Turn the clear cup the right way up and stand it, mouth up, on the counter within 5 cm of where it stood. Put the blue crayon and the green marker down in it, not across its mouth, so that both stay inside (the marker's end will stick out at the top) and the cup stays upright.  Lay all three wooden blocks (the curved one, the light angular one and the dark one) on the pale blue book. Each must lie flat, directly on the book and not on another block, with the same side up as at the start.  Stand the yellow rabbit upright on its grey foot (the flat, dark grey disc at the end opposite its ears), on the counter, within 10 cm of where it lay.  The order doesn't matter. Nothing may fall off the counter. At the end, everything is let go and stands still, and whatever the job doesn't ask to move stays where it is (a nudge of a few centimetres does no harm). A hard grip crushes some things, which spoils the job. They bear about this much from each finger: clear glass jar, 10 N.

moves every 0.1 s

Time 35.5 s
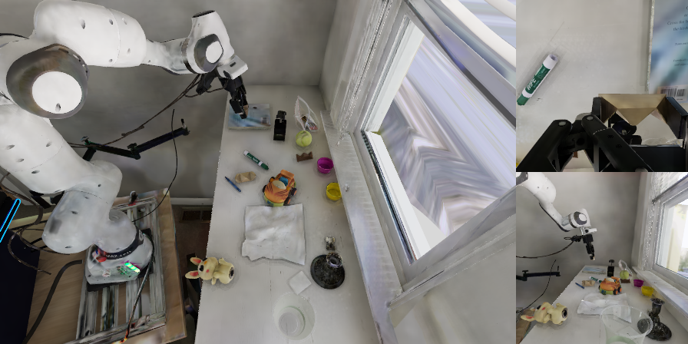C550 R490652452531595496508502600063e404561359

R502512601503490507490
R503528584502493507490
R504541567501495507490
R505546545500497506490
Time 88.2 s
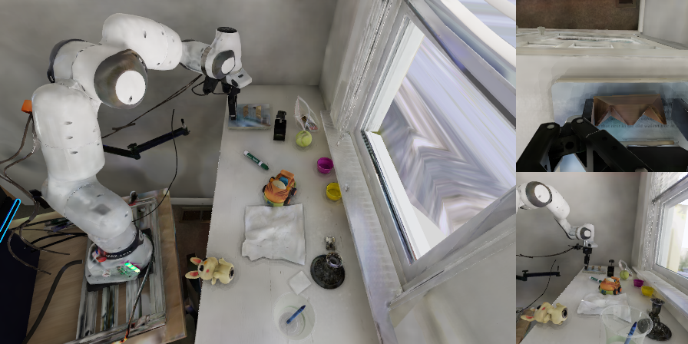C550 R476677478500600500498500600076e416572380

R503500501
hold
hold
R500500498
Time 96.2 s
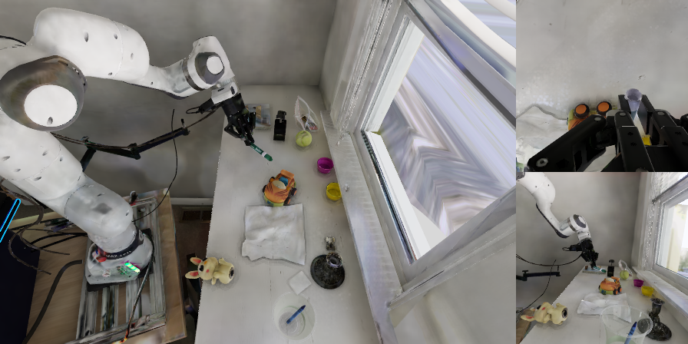C550 R495655413537585462570501571015e401559349

R501402451507500506490
R501412442509500508490
R502421435510500510490
R504436425511500512490
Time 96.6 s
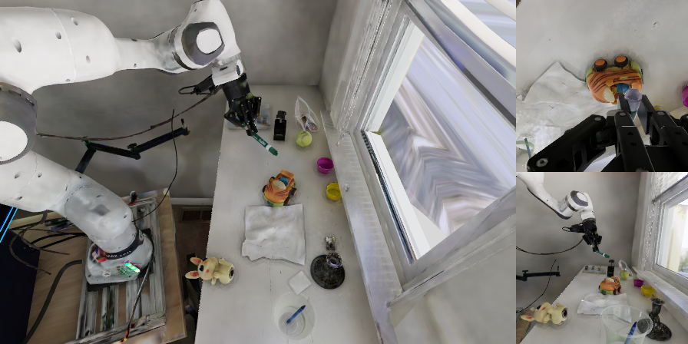C550 R498631397529591471570500571015e393558332

R506448417513500514490
R506465411514500515490
R506477409515500516490
R506486408515499517490
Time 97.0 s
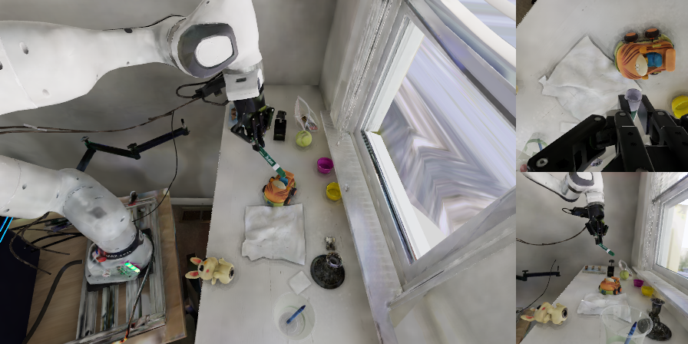C550 R502622370514598486570500572015e388560321

R506490409515499517490
R507490410515499517490
R508490411515500517490
R510489412515500517490
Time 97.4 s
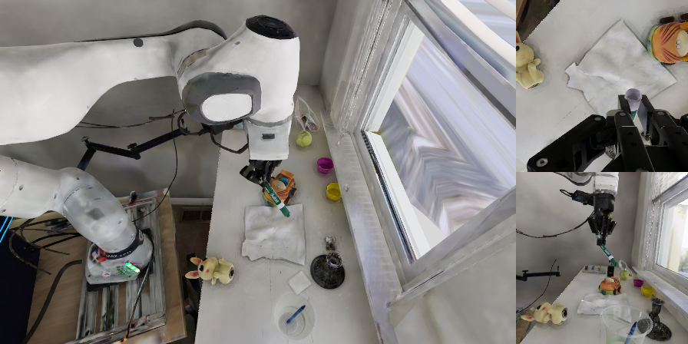C550 R505623341497600505569498572015e390562317

R513489412514499518490
R516488411513499518490
R516488421509499517490
R518486439503498513490
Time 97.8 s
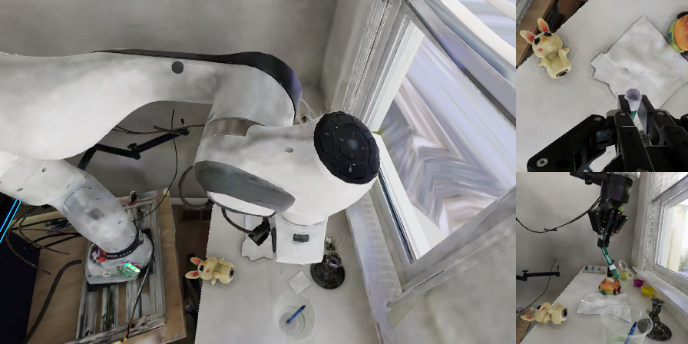C550 R507621314484594530570489571015e404561325

R520487446498497514490
R519498462495496515490
R519508456496496518490
R516518460498496518490
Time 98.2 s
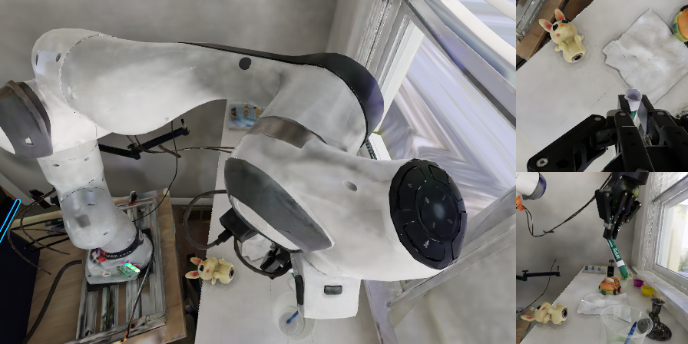C550 R511618301478592532570492571015e428567338

R513517453502497518490
R510511448505497517490
R507506457505498513490
R504506467503497511490
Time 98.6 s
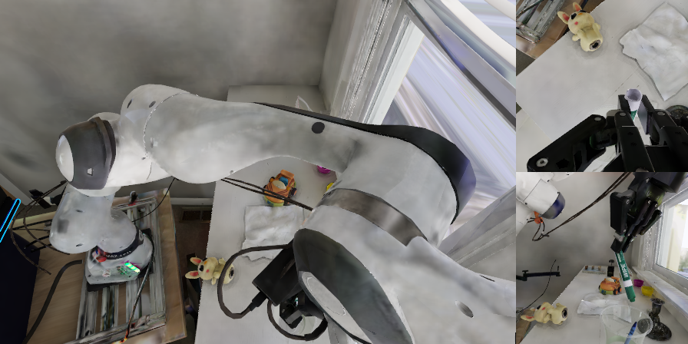C550 R515623287468587538570495571015e448582329

R501503483500497508490
R501498496499497507490
R500493505498498505490
R499490507499498504490
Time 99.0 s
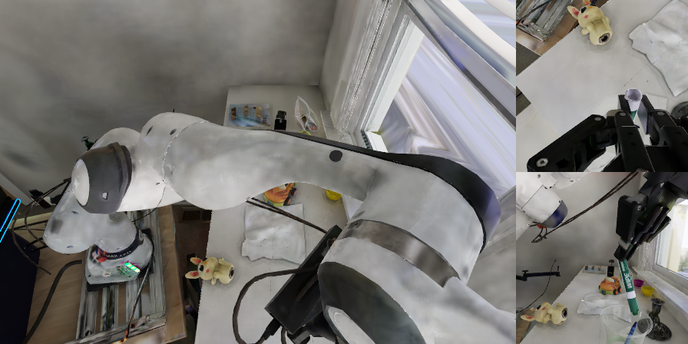C550 R516625283464586536568498573015e452589322

R497491505499500504490
R495492504500500504490
R496495502500501503490
R498498501
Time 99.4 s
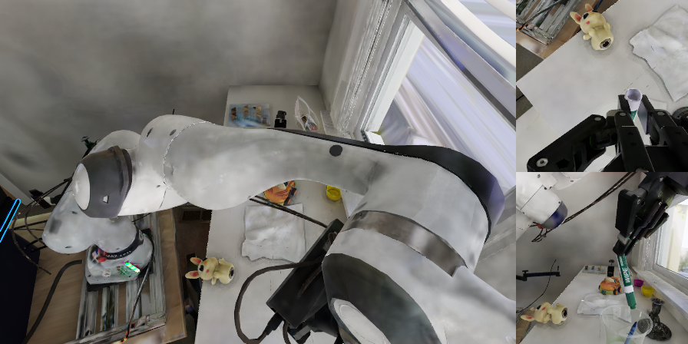C550 R515623284462585536567499574015e453590321

hold
hold
hold
hold
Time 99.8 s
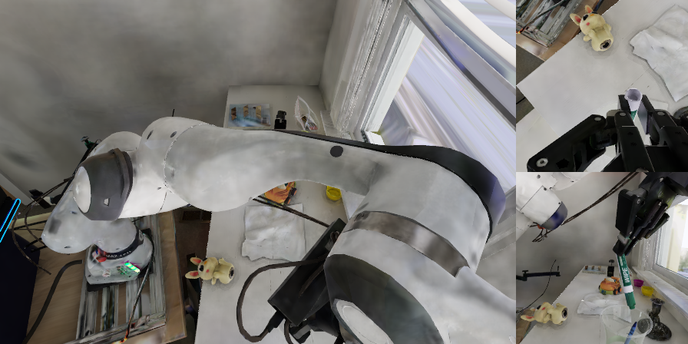C550 R515623284461585536568500573015e453590320

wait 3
R499510500
R499521500
R499537500
R498549502
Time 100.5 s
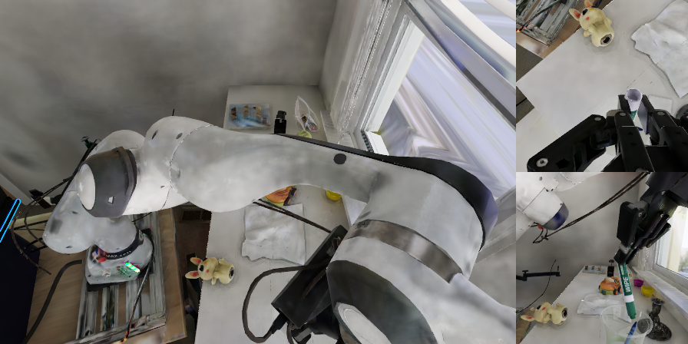C550 R517629283460585535569502573015e454590323

R496554504
R493554505
R491544505502499498490
R489534504502499497490
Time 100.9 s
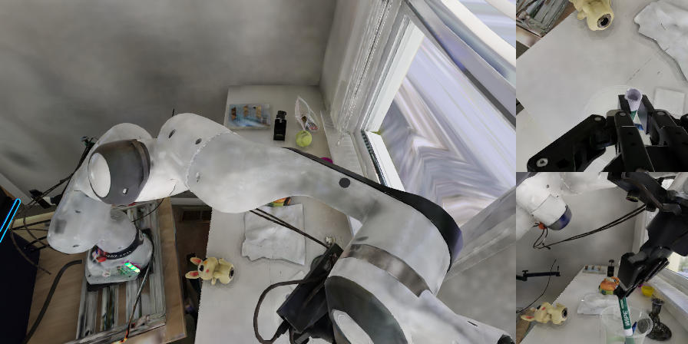C550 R518645284459584535569503572015e455590329

R489522503502499497490
R490514502502498496490
R491508502502498496490
R492505501501498497490
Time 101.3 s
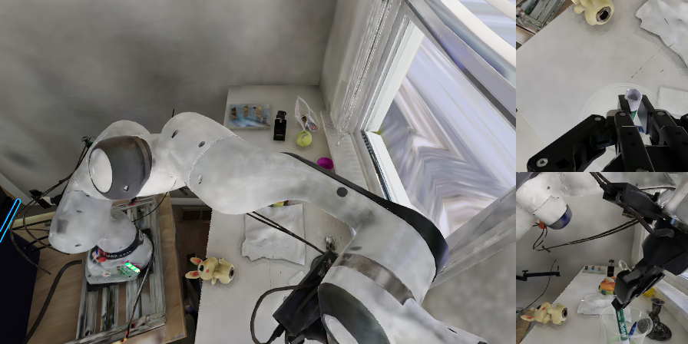C550 R517650284460584536569502572015e454589331

R492503501501498497490
R493503501501498497490
R493502501500498497490
R493502501500498497490
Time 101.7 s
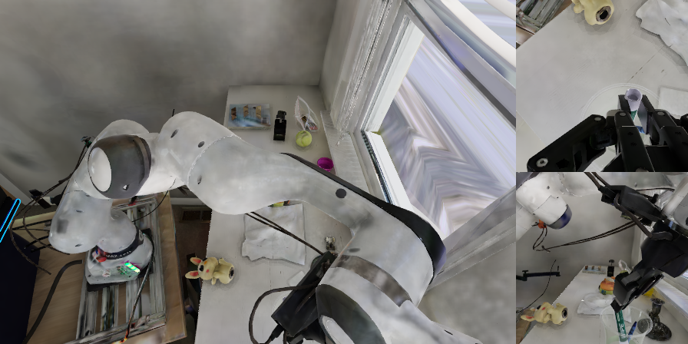C550 R517651284460584537570502572015e454588331

R494501501500498497514
R494501501501498497511
R493501501501498498511
R494502500
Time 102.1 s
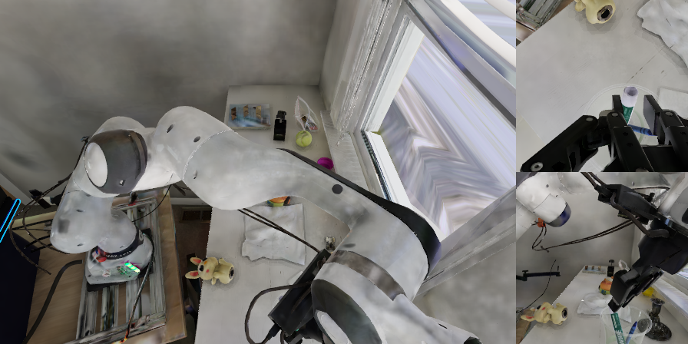C550 R516651285461585536568501573027e453587333

R495503500
R497503500
R499502499
hold
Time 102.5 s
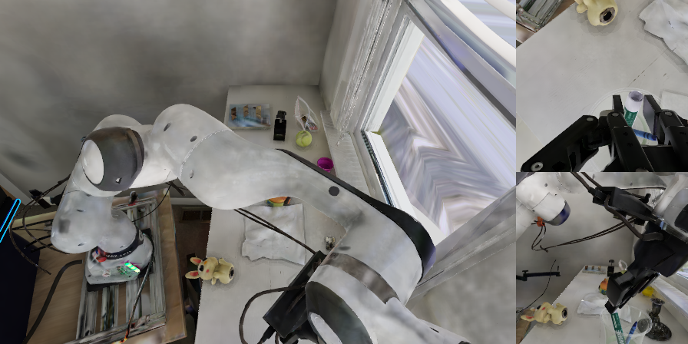C550 R515651285461585537568499573026e452586333

hold
R502499499
R502499499
R502499499
R502499499
R502499499
R502499499
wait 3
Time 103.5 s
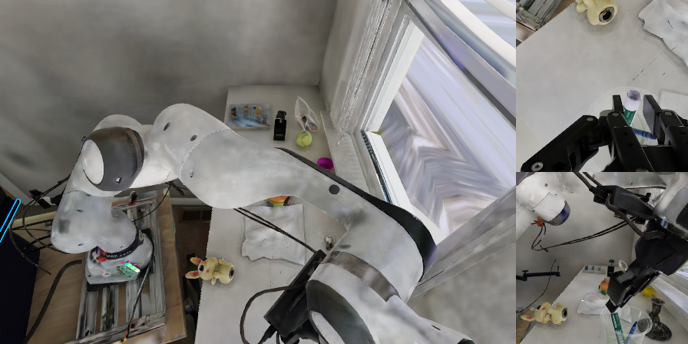C550 R515651285462585536568499574026e452586333

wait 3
R500491498
R501480497
R497467499500500499500
R494458501501499496500
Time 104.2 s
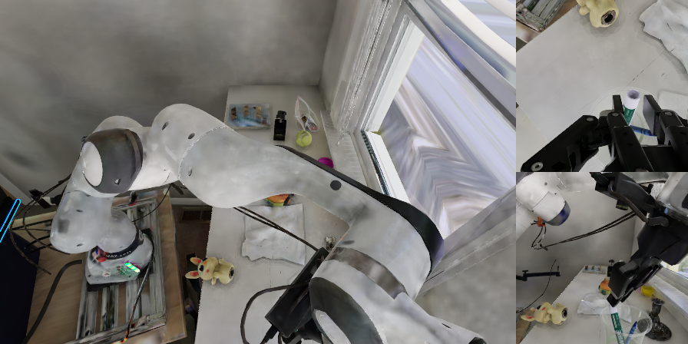C550 R515646284462585535567500574026e451585333

R479468510501497490540
R465479519503494484540
R451495529503492478540
R452509536507492480540
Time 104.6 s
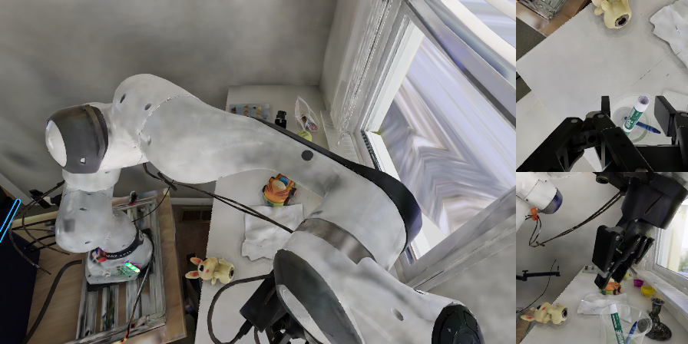C550 R511638281468591528564499577047e443576336

R448518543510492480539
R452530546511491482530
R450534548511490480521
R459530551511491480512
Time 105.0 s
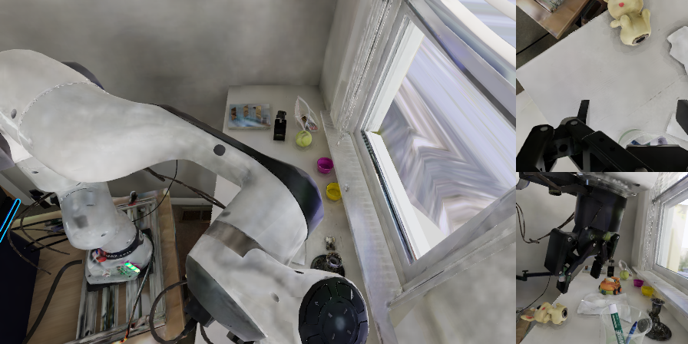C550 R495644285478594525555490583085e410562331

R452527559510488473500
R445521562509487467500
R435520564507485463500
R439513563506487462500
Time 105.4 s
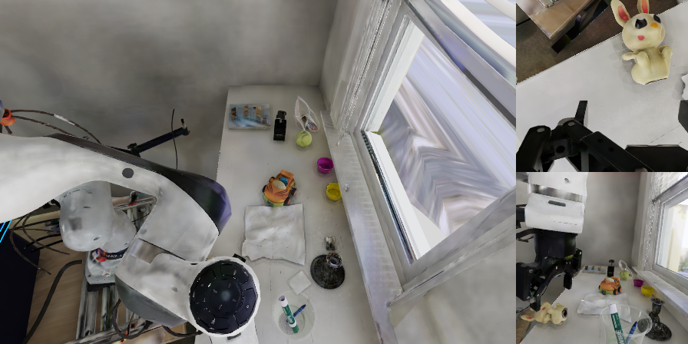C550 R478656294490596526542481589086e377563318

R448504559505488462500
R464494551504490466500
R475494542503491473500
R486499534502493482500
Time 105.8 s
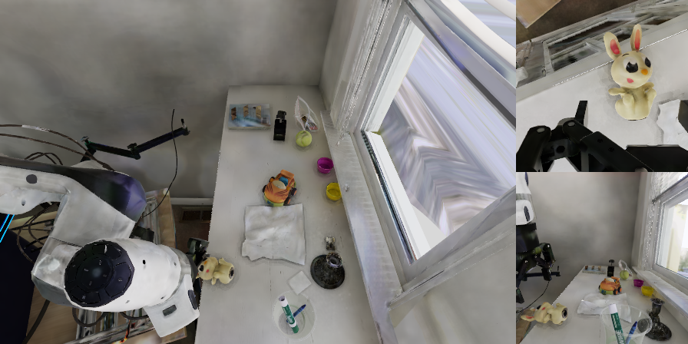C550 R466655302513595529529468590086e344577317

R495505526501495489500
R500507520500496494500
R502508515500497497500
R501508513500497498500
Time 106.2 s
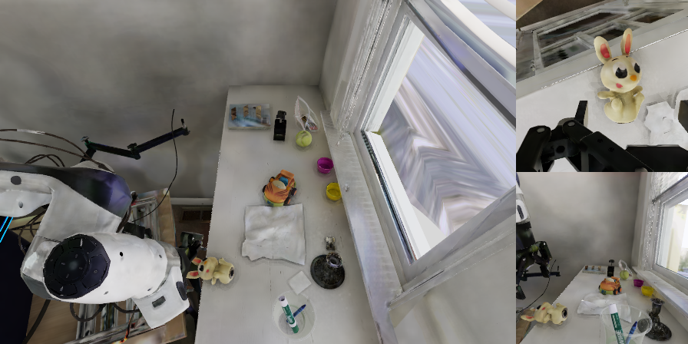C550 R465655305518594530526466590086e338583317

R501508512500497498500
R500507510
R500504507
R499501504
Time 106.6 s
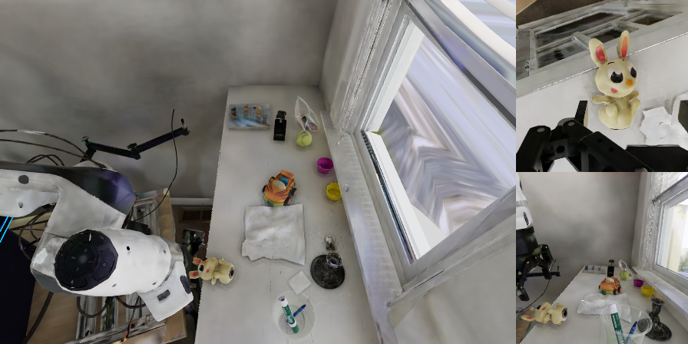C550 R466657307518594530523466591086e338583317

hold
hold
hold
hold
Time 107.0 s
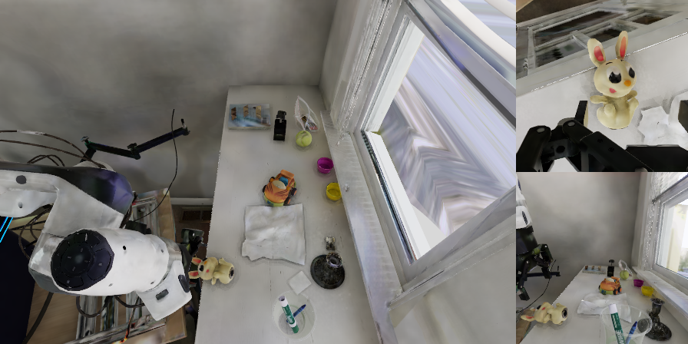C550 R466656308519593531523465591086e337584317

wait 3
R501510502
R502521503
R505535506
R506547506
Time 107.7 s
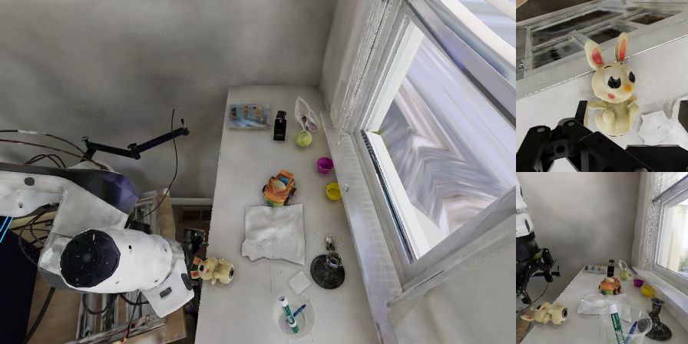C550 R466661310520593531522465591086e337583317

R506547505
R505542504
R505531502
R505523500
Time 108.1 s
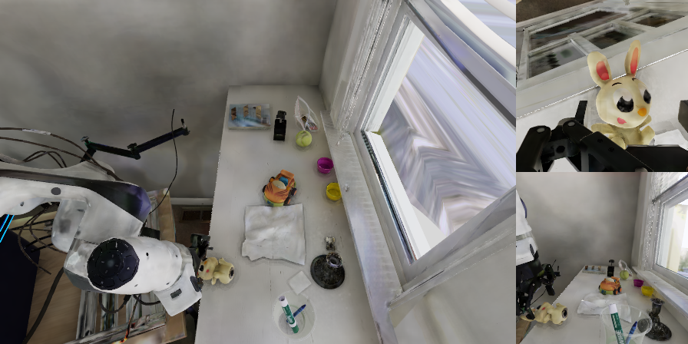C550 R467672312520593531523465591086e341580317

R505517499
R505513499
R504510499
R504508499
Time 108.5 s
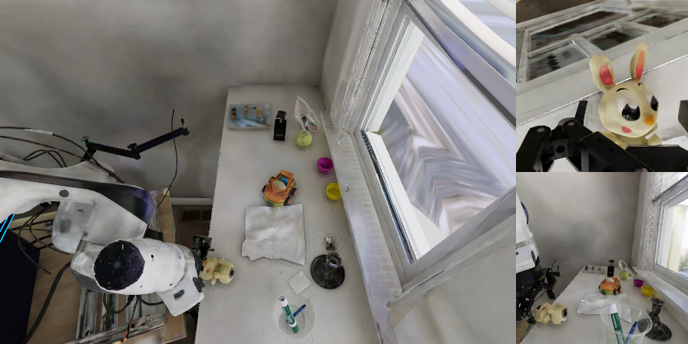C550 R467675313519593530523466591086e342579317

R504507499
R504507499
R504506498e506501487
R504505498e506501488
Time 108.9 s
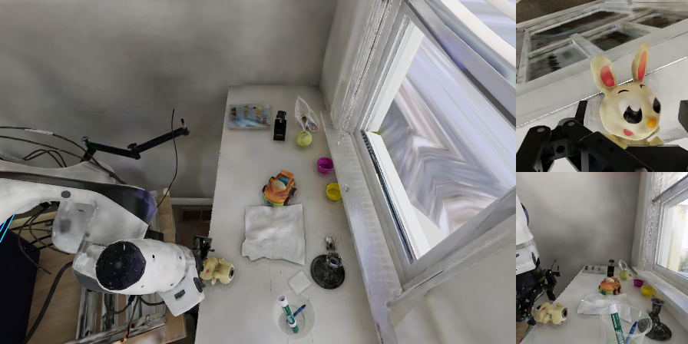C550 R467676312519593530523466591086e343578316

R504504499500499501460
R504503499500499501460
R504502499500500501460
R504502498500500501460
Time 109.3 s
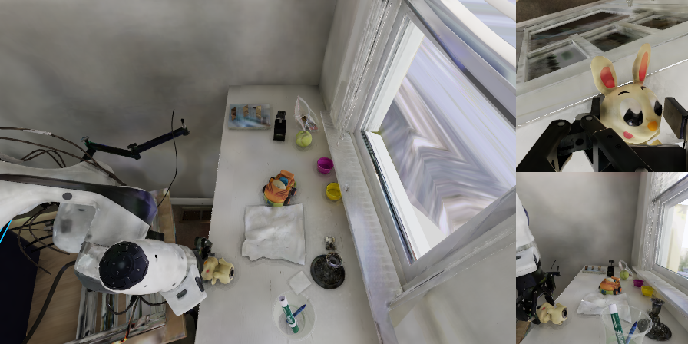C550 R467677313519593530521466592064e343579315

R503501497500501501460
R502500496500501501460
R501500497500501501460
R501499498500501501460
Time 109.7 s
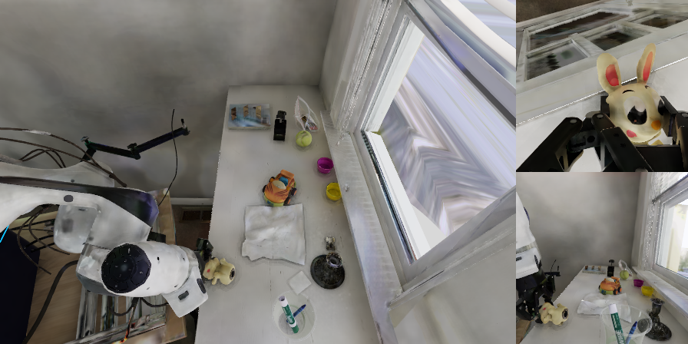C550 R468677313519593531521465591049e344579313

R500499499500501501460
hold
hold
hold
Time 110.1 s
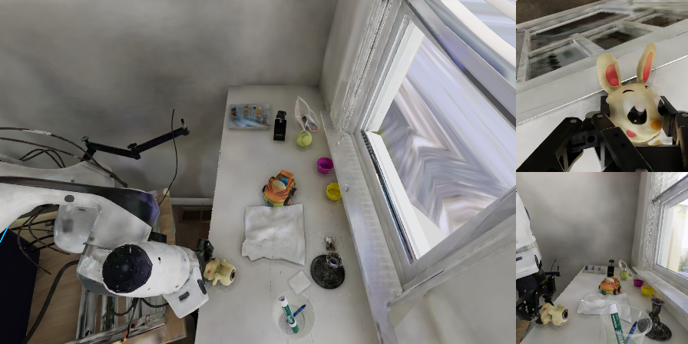C550 R468677312518593531522466591049e345578313

hold
R499487501
R499475501501501499490
R503451503506510498490
R506430506512518496490
R507426508519526494490
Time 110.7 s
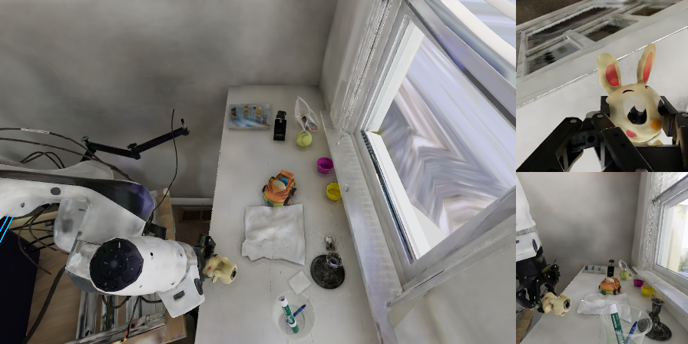C550 R471666312522592533532461586049e341581314

R506430508524531493490
R503448508529534493490
R501462509532535494490
R501476510535534496490
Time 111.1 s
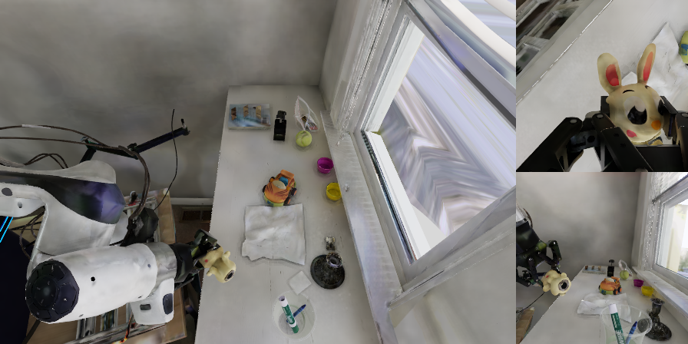C550 R473650312539580545556440557049e334587318

R502486511537533496490
R503493512539531497490
R504495512541530498490
R504495511543528499490
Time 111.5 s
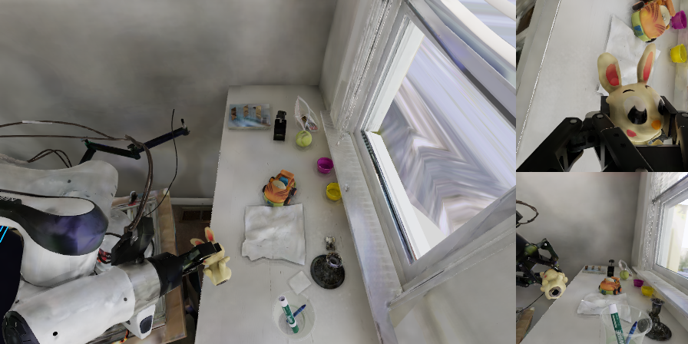C550 R475649313554562557569429512049e329590320

R505493510544526499490e484519510
R503491510546524499490e483521506
R502489509547523499490
R501489509549520500490
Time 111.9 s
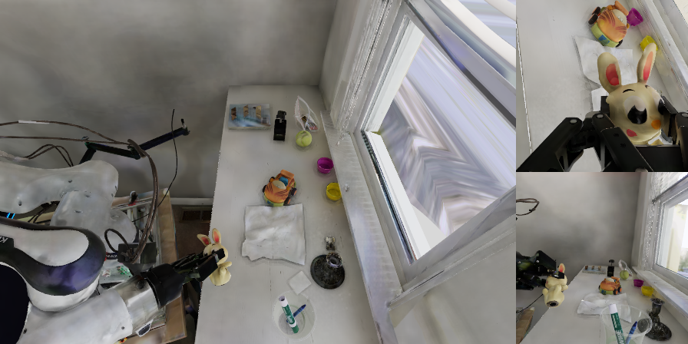C550 R477650313564543564572437471049e330590319

R500500500500500500490
R500500500500500500490
R500497501493497499490
R501495501
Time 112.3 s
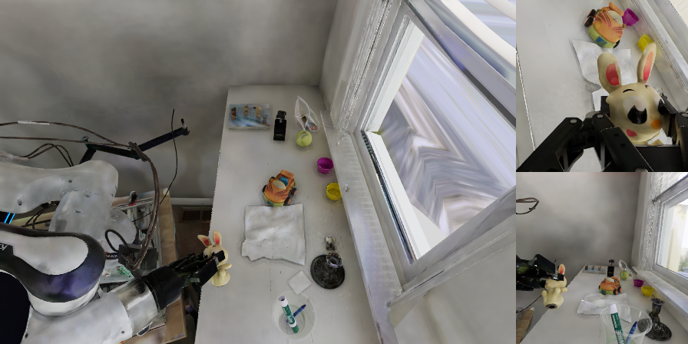C550 R477651313564541565572439467049e330590319

R501496501
R501497502
R501497502
R502497503506501500490
R502497504512502500490
R503497505519503501490
R504497505524504501490
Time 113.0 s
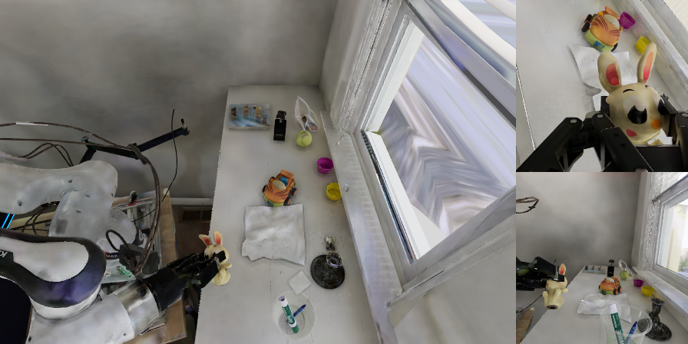C550 R477651314565537566573444461049e331590317

R504497506526504500490
R505495506527504500490
R500500500500500500490
R500500500500500500490
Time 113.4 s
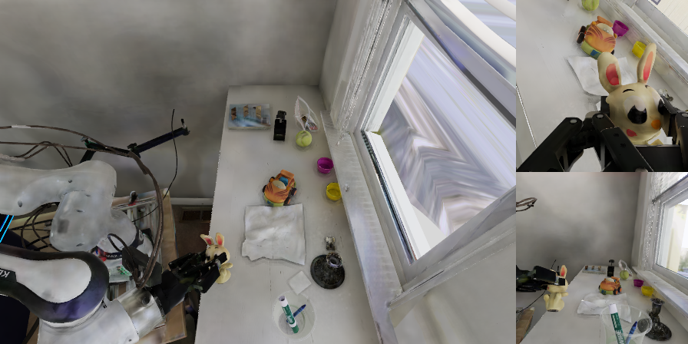C550 R478653314565532569573450454048e332590314

R500498499496499499490
R499498499
hold
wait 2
Re507487510
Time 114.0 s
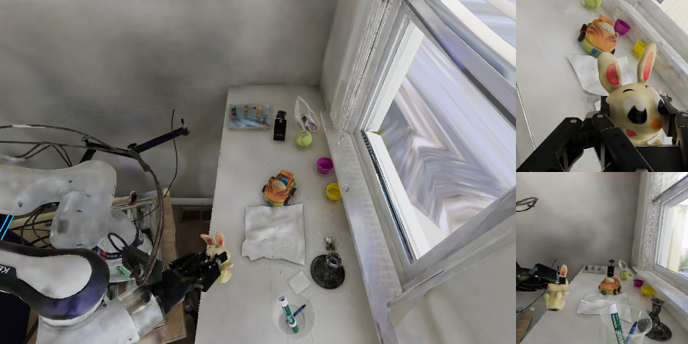C550 R478652314565533569573449455048e332589315

Re515476516
Re523466522
R498502500e530460526
R499505500e536458526
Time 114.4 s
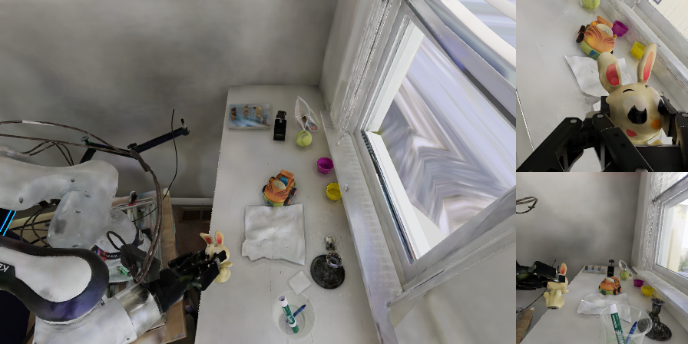C550 R477651314566532568572448455048e336583320

R500504499e538460524
R501503498e539463523
R501501498e538468523
R501499498e537472524
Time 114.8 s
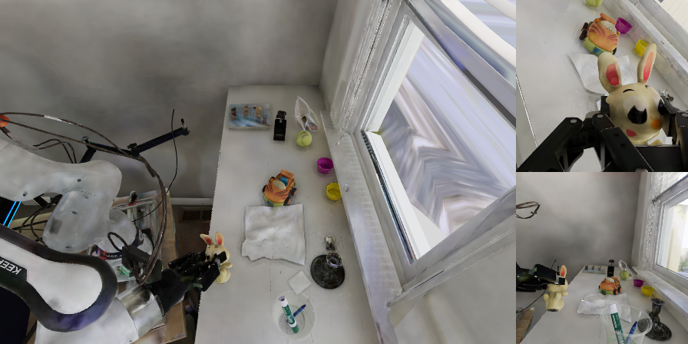C550 R477653314565534568573449456048e347572327

R501498498e536475525
R500497499e536478526
R500497499e536480527
R500498500e537482527
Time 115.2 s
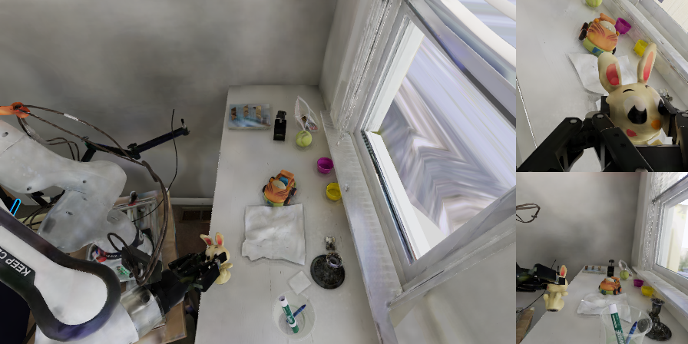C550 R477653314565533568573449456048e358565335

Re539484527
Re535487523
hold
hold
